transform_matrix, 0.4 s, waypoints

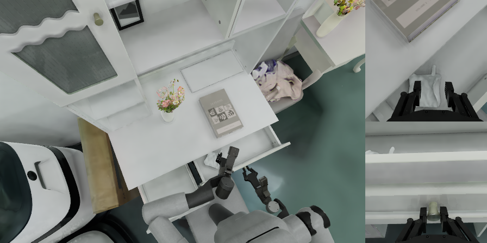R 228 -247 -94, 94 0 -34, 0 -100 0, 19. L 355 -113 103, 47 -43 -77, -71 -71 -3, 35. Camera 354 155 1200, 24 -12 -96, -42 -91 1
right matrix: 0.338 0.001 0.941 0.228 -0.002 -1.000 0.002 -0.247 0.941 -0.002 -0.338 -0.094; gripper: 0.019
left matrix: 0.529 -0.706 0.470 0.355 -0.557 -0.708 -0.435 -0.113 0.640 -0.032 -0.768 0.103; gripper: 0.035

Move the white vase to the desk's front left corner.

right matrix: 0.339 0.000 0.941 0.314 -0.003 -1.000 0.001 -0.247 0.941 -0.003 -0.339 -0.094; gripper: 0.015
left matrix: 0.455 -0.567 0.687 0.421 -0.383 -0.821 -0.424 -0.039 0.804 -0.070 -0.591 0.128; gripper: 0.047
